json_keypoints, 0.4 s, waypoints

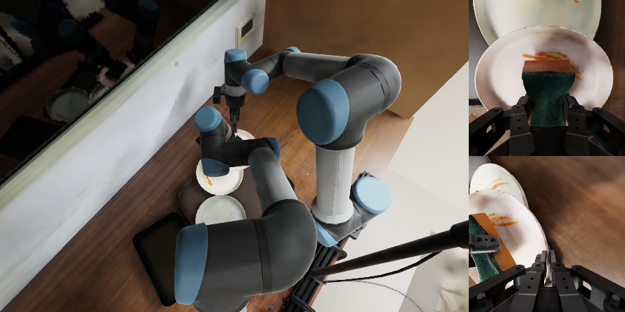R 525 -276 101, -24 35 -91, 51 -75 -42, 4. L 476 -195 124, -9 -31 -95, 96 -27 0, 40. Camera 178 221 1065, 26 -37 -89, -82 -57 0
{"right": {"points": [553.4, -318.0, 210.0, 519.1, -267.5, 106.0, 531.3, -285.4, 96.0]}, "left": {"points": [486.9, -157.4, 237.7, 504.8, -203.1, 124.2, 447.4, -186.9, 124.3]}}

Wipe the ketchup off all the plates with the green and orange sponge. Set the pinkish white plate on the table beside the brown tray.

{"right": {"points": [553.8, -317.6, 210.4, 520.5, -268.5, 105.6, 530.8, -283.6, 97.2]}, "left": {"points": [482.5, -155.4, 230.5, 481.6, -195.7, 117.1, 462.3, -190.2, 117.1]}}
